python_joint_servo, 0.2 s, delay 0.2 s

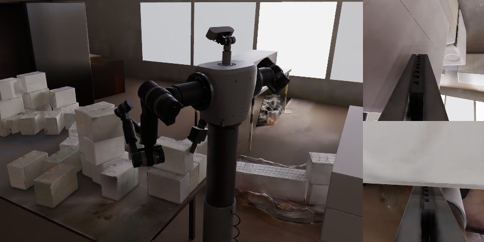R joints -55 96 13 -113 31 100 77, 184 45 285, 9 37 -93, 30 -90 -32, 0. L joints -107 -98 110 -104 -47 118 -128, 410 151 284, -32 -60 -74, 95 -23 -22, 0. Camera -1026 1155 1064, 72 -61 -34, -65 -76 0
right.servo_j([-0.956, 1.680, 0.235, -1.966, 0.542, 1.750, 1.343])
right.gripper.move(0.000)
left.servo_j([-1.866, -1.716, 1.927, -1.811, -0.825, 2.055, -2.238])
left.gripper.move(0.000)

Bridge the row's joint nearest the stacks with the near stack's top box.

right.servo_j([-0.931, 1.665, 0.228, -2.006, 0.604, 1.771, 1.418])
left.servo_j([-1.902, -1.662, 1.917, -1.776, -0.883, 2.024, -2.224])
